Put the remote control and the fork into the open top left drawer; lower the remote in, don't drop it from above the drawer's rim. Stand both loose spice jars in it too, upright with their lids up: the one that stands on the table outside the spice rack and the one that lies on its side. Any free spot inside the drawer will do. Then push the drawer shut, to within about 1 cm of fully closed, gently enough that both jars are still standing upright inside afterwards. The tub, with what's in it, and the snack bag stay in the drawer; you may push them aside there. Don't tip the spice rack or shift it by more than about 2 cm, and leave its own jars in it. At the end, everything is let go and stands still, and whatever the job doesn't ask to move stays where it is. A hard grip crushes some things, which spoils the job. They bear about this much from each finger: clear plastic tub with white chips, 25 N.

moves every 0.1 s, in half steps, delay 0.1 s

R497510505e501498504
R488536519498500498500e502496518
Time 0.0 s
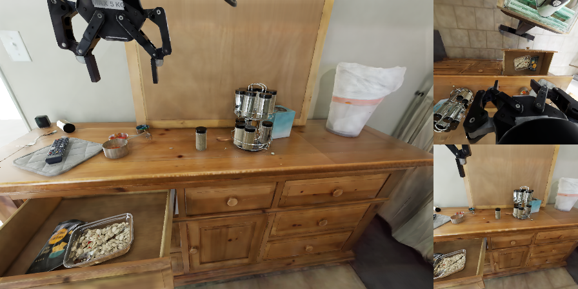C529 R461514325497600509402499481088e417440208

R474576539497502497500e505490540
R453624558495502495500e507486566
R433672568494504493500e506484591
R416710564492506494500e507484613
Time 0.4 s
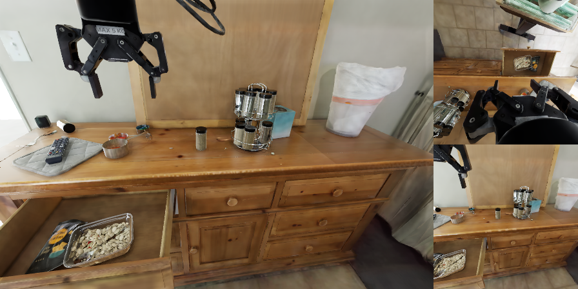C529 R456524329498600507402499480088e417439213

R400738547492506494500e505488630
R390752521493506495500e500494639
R383752489493506495500e495504643
R380742457493506497500e489512642
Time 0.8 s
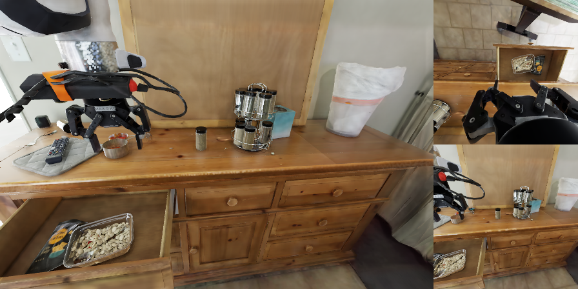C529 R441558335501600503402502481088e418437230

R384724432494506499500e486520636
R392698411494506501500e483526627
R409666404497508503500e484530612
R428632406497508503500e484530594
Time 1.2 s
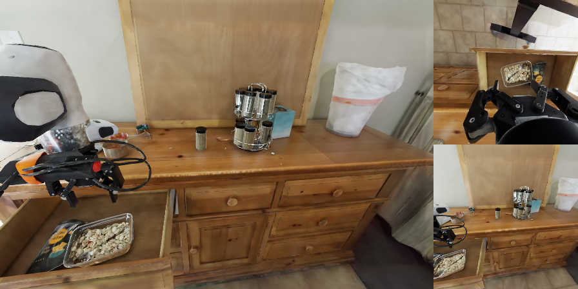C529 R423592325502600498402501481088e416440250

R443596419498508502500e483526571
R463560445500508502500e488518548
R479530472502506502500e493510524
R490510492502506502500
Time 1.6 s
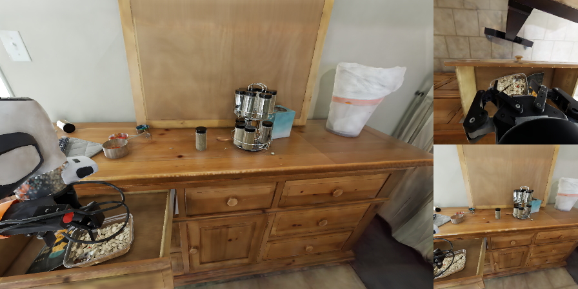C529 R415608312501600495402500482088e414443261

R496500501502506502500
R497496503504506501500
R497496503504504501500
R497496503
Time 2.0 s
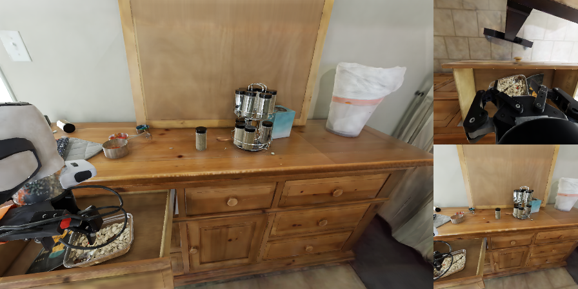C529 R414609312501600495401500483088e414444263

R496496501
R498496498
hold
hold
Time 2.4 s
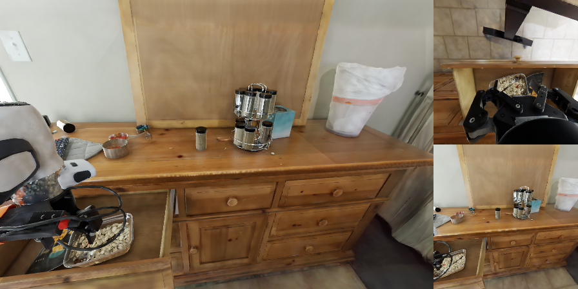C529 R414609312500600497401500484088e414444263

hold
hold
hold
hold
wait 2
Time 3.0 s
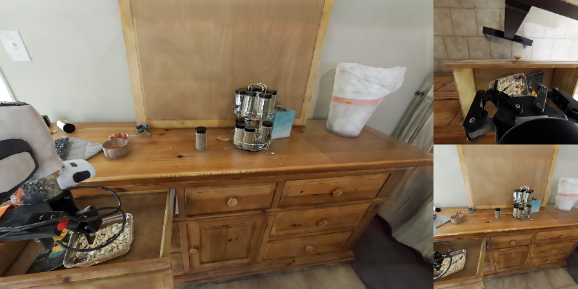C529 R414608312500600497401500484088e414444262

hold
hold
hold
hold
R500532498498500498460
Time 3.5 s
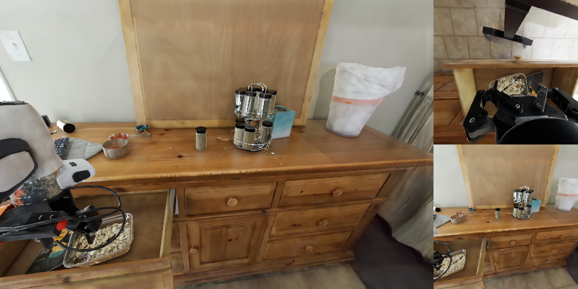C529 R414608312500600497401500485088e414444262

R500562498498500498460
R500592498498500500460
R500584500498500498460
R501598504498500498460
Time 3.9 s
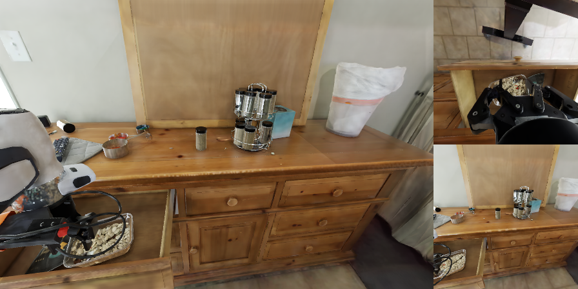C529 R414612311500600497401500485062e413446267

R500606510498500498467
R501616512500500498477
R500598510498500498486
R498604511498500498495
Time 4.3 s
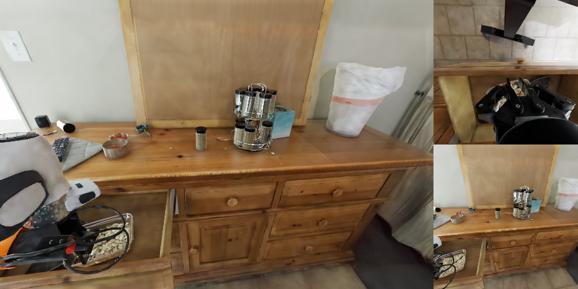C529 R414623310500600497401500485027e413455280

R499608515
R497594515
R497582531506500501500
R494568546513500501500
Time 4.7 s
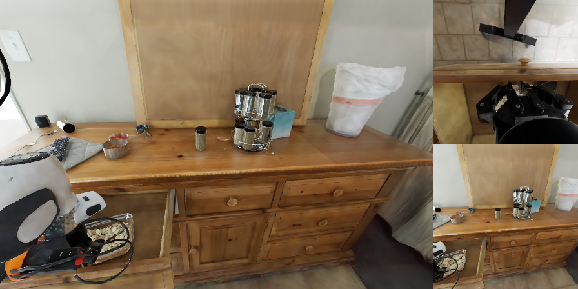C529 R414634311500600497401500485024e412464290

R491550570519500502500
R490538584523502503500
R488530595525502503500
R488526601526500505500
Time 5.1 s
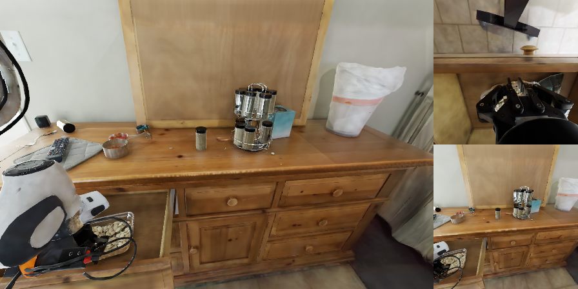C529 R412638320499600507401500485024e412471296

R492526574519500502500
R493526567517500502500
R493528561517500502500
R491526559517500502500
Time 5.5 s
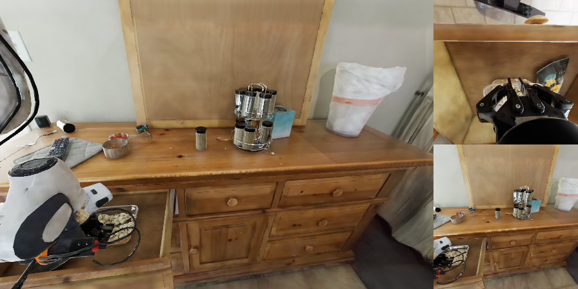C529 R411637331498598517401500485024e412474298

R494528544513500501500
R495528540511500502500
R496528536509500502500
R495526534509500502500
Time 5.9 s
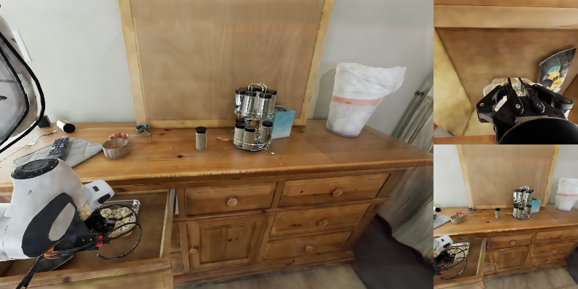C529 R410637338497597524401500485024e412476299

R497526531509500502500
R496526528507500503500
R495526526506500501500
R495526526506500501500
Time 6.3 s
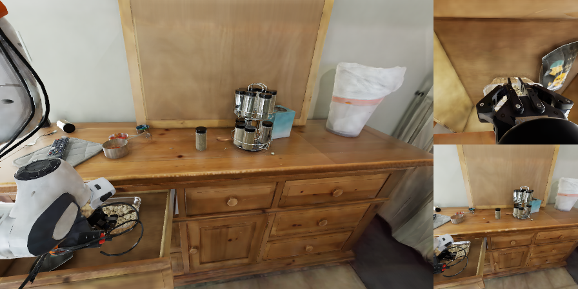C529 R409637342496596527401500485024e413478300

R495526526506500501500
R496526519
R497526513
R497526507
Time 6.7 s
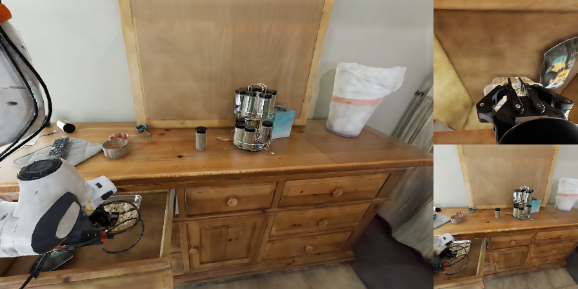C529 R409637344496595530401500486024e413479301

R499526504
R498524502
R498520502
R498512500
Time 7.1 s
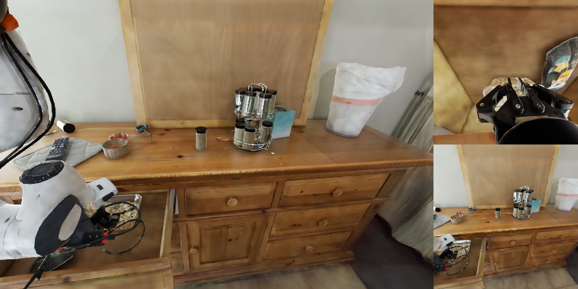C529 R409640345496595530401500486024e413481302

hold
hold
R500494498
R500494498
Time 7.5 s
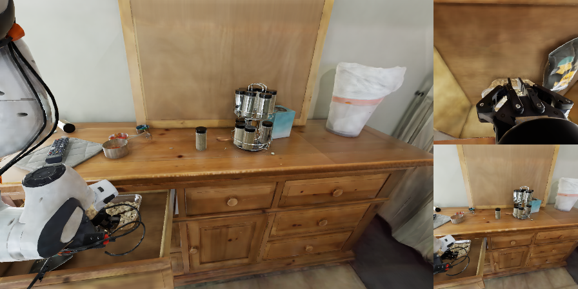C529 R408641346495595530401500486024e412483303

R502494498
R503494497
R503494497
R503494497
R502494498
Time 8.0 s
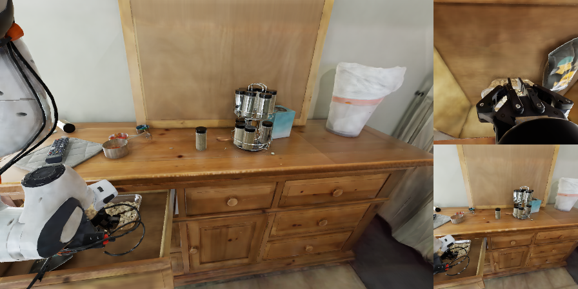C529 R408641346496595530401500485024e412483303

R502494498
R500494498
R499494496
R499496494
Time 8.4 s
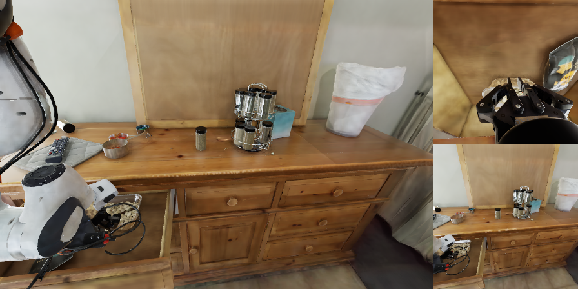C529 R409641346496595531401500486024e412483303

R499498494
R499498496
hold
hold
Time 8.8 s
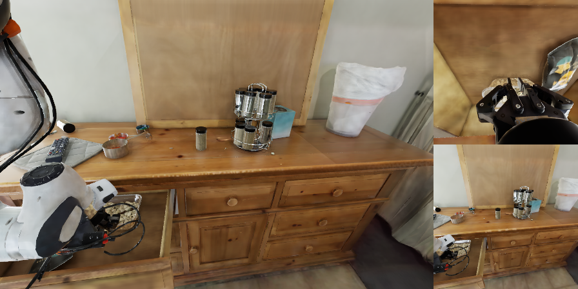C529 R409640345496595531401500485024e412482303

hold
hold
R505480468489498498540
R511458438479498497540
R511432430475500497540
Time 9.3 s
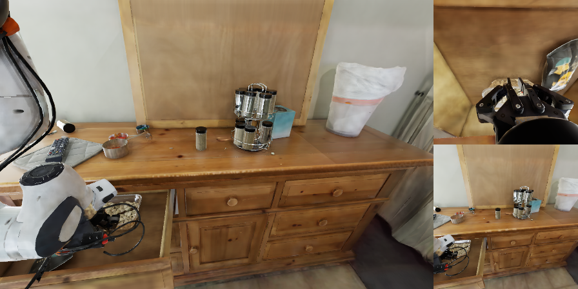C529 R409640343496596528401500485030e412480301

R510410436479500497537
R506382456485500497528
R504364470491500498520
R491348488496500499511
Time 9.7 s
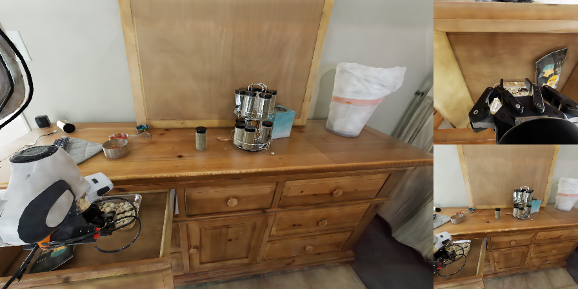C529 R410629336497598519401500485066e412467292

R479338499
R456342514498498500500
R434348525
R418358537498496500500
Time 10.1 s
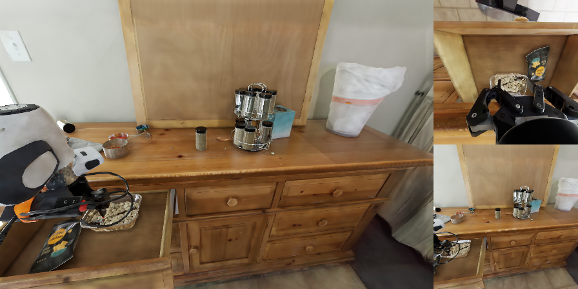C529 R408609337498599517401501485073e412450273

R410368547
R405378560498494500500
R404386573498492500500
R411410579496488499500
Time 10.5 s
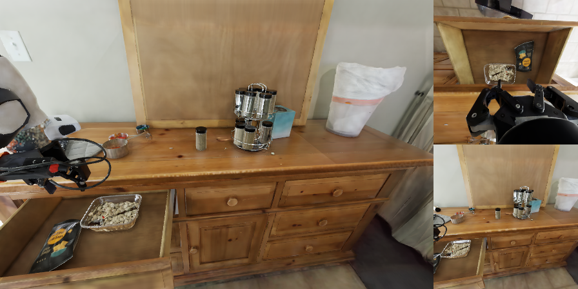C529 R395589342498599515402501482073e410442257

R418434582494486499500
R431458575494488499500
R431474577492486500500
R429488584490482500500
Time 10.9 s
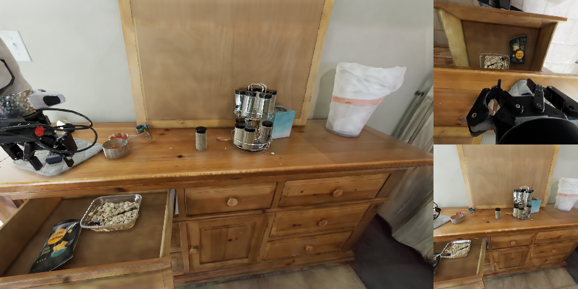C529 R385577351499599514403502476073e408441254

R422494591488478501500
R436504578490480502500
R432508583490480502500
R429512584488478501500
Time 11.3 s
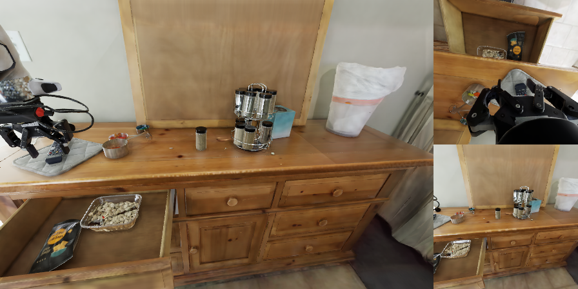C529 R378573359500600510405503470073e406443259

R424510589488476501500
R430512579490478502500
R435516574490480502500
R441518566492480502500
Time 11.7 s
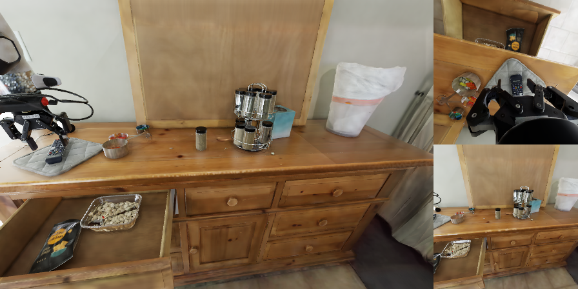C529 R371572368501600506407503463073e403447267

R446518561492482502500
R449518557493482504500
R454518549495484503500
R459518544495486503500
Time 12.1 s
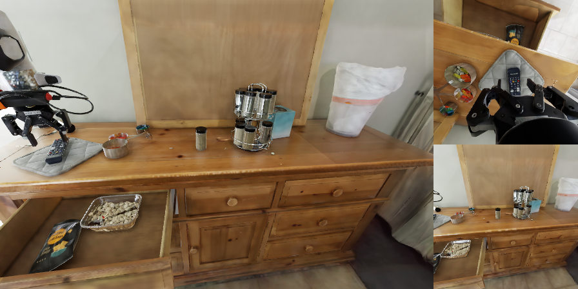C529 R366572373501600503409502458073e401450272

R462518539495486503500
R463518537495486503500
R463518535495486503500
R465518535497488503500
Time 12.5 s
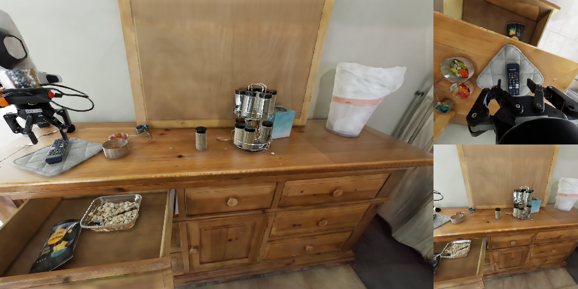C529 R363572377501600502410502456073e400452275

R468518530497488503500
R471518525497490503500
R474518520497490505500
R475518518497492505500
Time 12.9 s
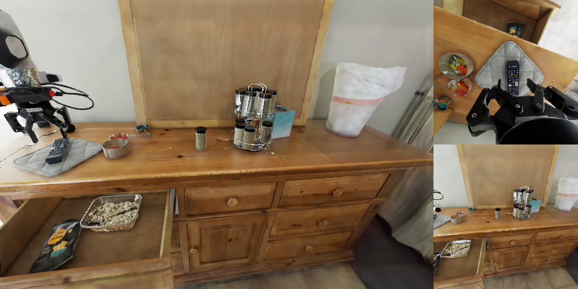C529 R362572378502600501411502455073e400454277

R477518517497492505500
R477518515497492505500
R481516515497492505500
R486512511499496504500
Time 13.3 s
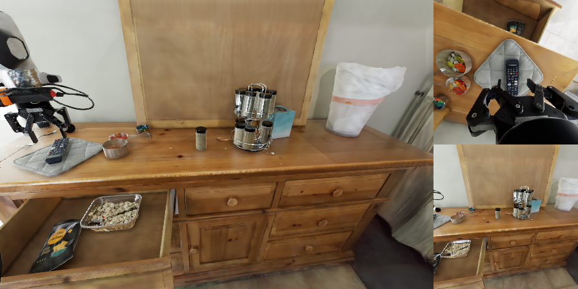C529 R360573380502600501412502452073e399455279

R493506506
hold
hold
R499496496
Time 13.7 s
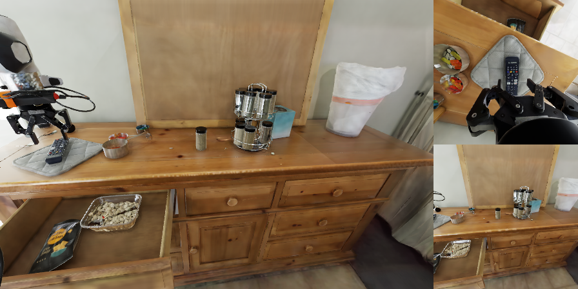C529 R359575381501600500413501451073e399457281

R497496497
R499496496
R499496496
R501496496
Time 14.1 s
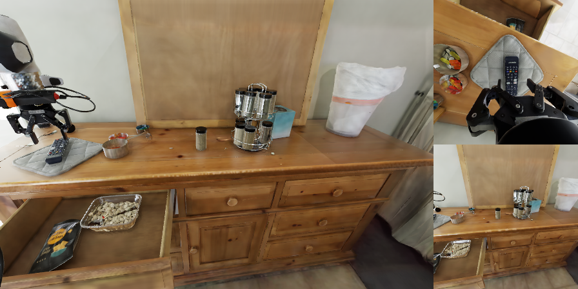C529 R359575381500600500413500451073e399457281

R501496496
R501496496
R501498496
R501498496
R501500496
R501500496
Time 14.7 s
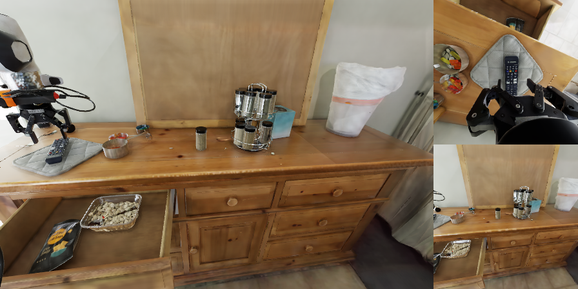C529 R359574381500600500413500451073e399457281

R501502496
hold
hold
hold
hold
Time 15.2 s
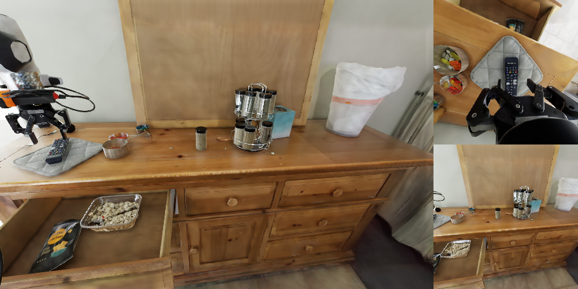C529 R359574380500600500413500451073e399456280

hold
hold
R500520502
R500536502500498500500
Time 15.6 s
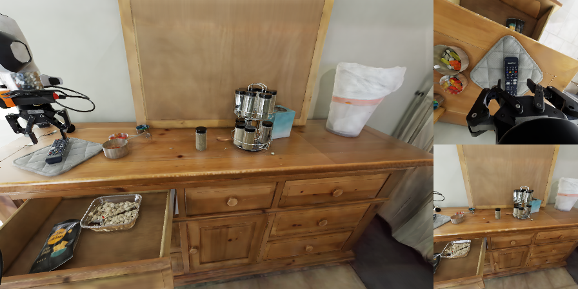C529 R359574381500600500413500451073e399456280

R500548502
R501544506
R502544510
R503540512
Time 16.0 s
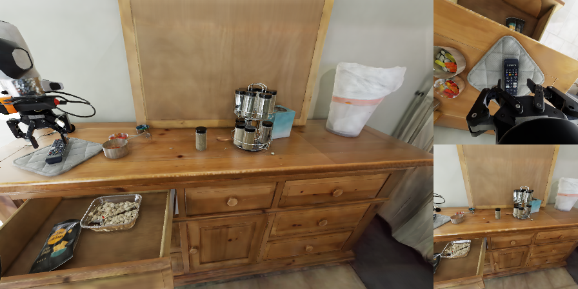C529 R359578379499600500413500451073e399457281

R503538514
R503536514
R503534514
R503534514
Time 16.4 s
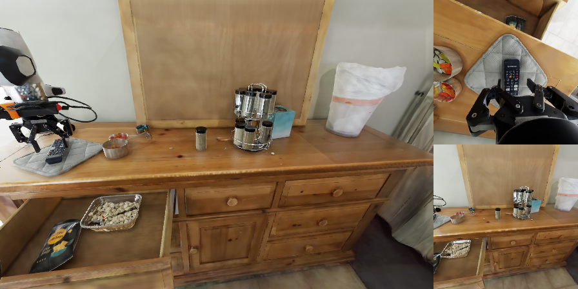C529 R359582379499600500413499451073e399458283

R503534514
R503530514
R503524514
R503518514
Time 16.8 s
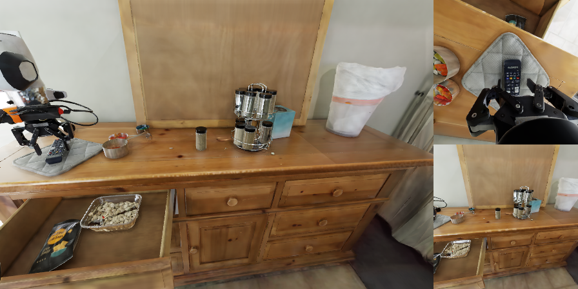C529 R359585380499600500413499451073e398459284

R503514514
R503514514
R503512512
R501510512
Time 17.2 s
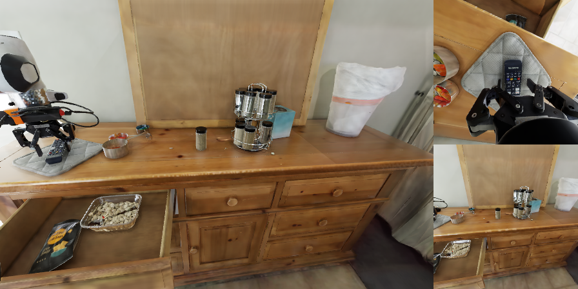C529 R359586380499600500413499451073e398460284

R500506510
R500502508
R499498506
hold
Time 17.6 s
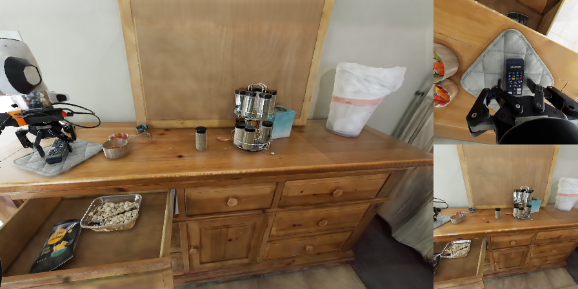C529 R359587381499600500413499451073e398461285

hold
R503498495
R503500495
R503500495
R503500495
R501500494
R501500494
R501500496
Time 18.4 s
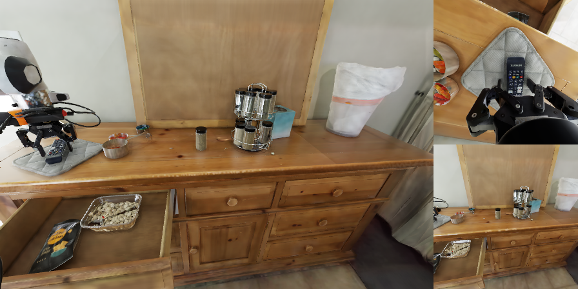C529 R359587382500600500413500450073e398461286

R501498496
hold
hold
R500498498500500500460
R500498498500500500460
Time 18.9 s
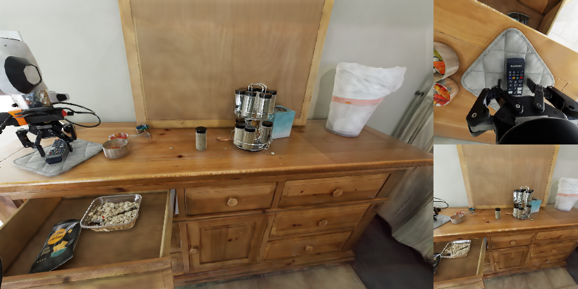C529 R359587381500600500413500450072e398461286

R500498498500500500460
R500496498500500500460
R500496498500500500460
R500496498500500500460
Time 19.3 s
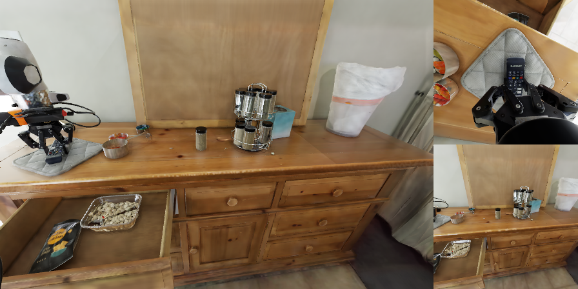C529 R359587381500600500413500450045e398461285

R500448498500500500460
R500400498500500500460
R500404500
R498424500
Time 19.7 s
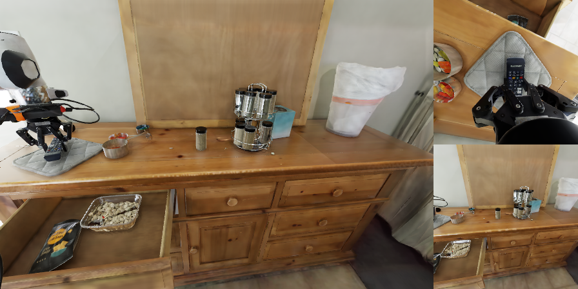C529 R360582381501600500413500450045e398460284

R498460498
R495490497
R496504499
R496506499
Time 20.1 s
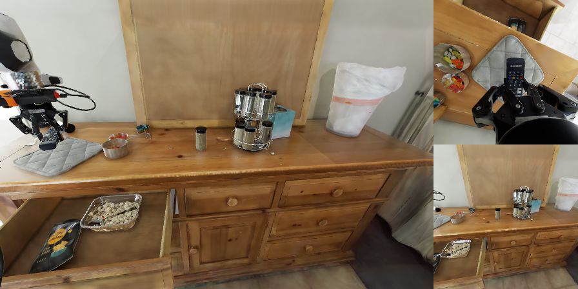C529 R360574381501600500413501450045e399456280

R496504501
R496504501
R497504503
R498502502
R498502502
